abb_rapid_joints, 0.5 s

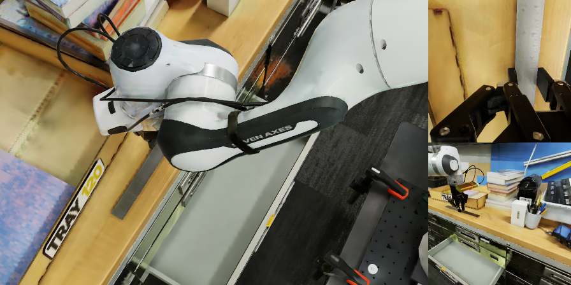R joints -12 19 30 -107 -13 124 -68, 604 161 364, 1 -2 -100, -100 -2 -1, 26. Camera 316 446 1300, 20 -34 -92, -86 -51 0
MoveAbsJ [-12.5,19.3,30.3,-107.1,-13.4,123.9,-67.8], vmax, fine, tool0;
g_MoveTo 25.6;

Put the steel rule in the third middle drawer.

MoveAbsJ [-12.8,17.7,30.6,-106.6,-10.9,121.8,-69.4], vmax, fine, tool0;
g_MoveTo 0.0;
